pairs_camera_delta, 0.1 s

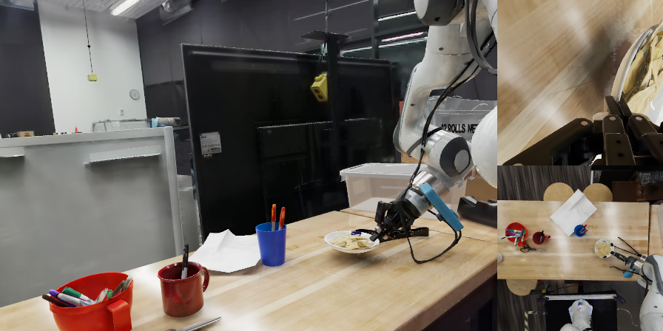R 337 193 871, -72 69 -1, -68 -71 -17, 4. Camera 350, -7 -99 -11

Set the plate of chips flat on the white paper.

position x=-17 y=-29 z=+15 rotation rx=-1.0 ry=-0.8 rz=-0.9 grip=-4
